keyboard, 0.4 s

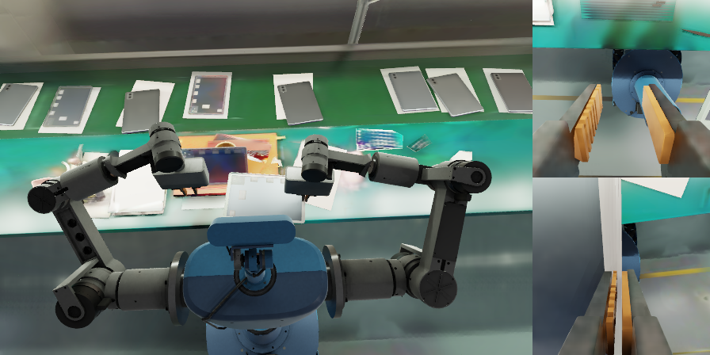R 118 932 460, 0 100 -1, 100 0 -8, 3. L -237 876 456, 1 100 1, 100 -1 7, 25. Camera 1159, -1 87 50, 100 1 0

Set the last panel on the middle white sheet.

R> a17 r2 w2 q5 x3 L> d66 f10 s2 e1
